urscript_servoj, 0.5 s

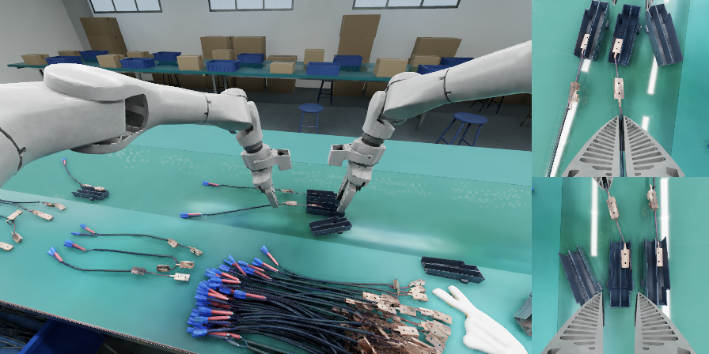R joints 40 -40 -134 -82 53 -33 50, 428 -233 57, 3 14 -99, 98 -21 0, 53. L joints -21 18 109 -67 -45 38 -52, 445 -9 36, 3 -27 -96, -100 -2 -3, 4. Base. Camera -115 23 564, 81 0 -59, 0 -100 -1
servoj([0.7032, -0.6945, -2.3333, -1.4365, 0.9228, -0.5763, 0.8788]) # right
rq_move(143) # right
servoj([-0.3709, 0.3146, 1.8966, -1.1777, -0.7803, 0.6649, -0.9048]) # left
rq_move(246) # left
set_base([0.000, 0.000, 0.0000])

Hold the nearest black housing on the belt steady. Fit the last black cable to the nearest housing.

servoj([0.7486, -0.7537, -2.3865, -1.5171, 0.8162, -0.4399, 0.9308]) # right
rq_move(238) # right
servoj([-0.3825, 0.3230, 1.8986, -1.1947, -0.7783, 0.6697, -0.9080]) # left
rq_move(210) # left
set_base([0.000, 0.000, 0.0002])
